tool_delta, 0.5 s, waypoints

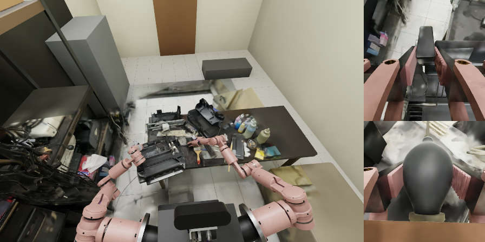R 41 1119 703, -46 74 49, 72 0 69, 49. L -370 1046 605, -19 82 54, 94 -1 34, 23. Camera 1150, -2 77 64, 100 2 0

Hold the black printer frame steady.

R536496451503501497495 L500500500500500500494
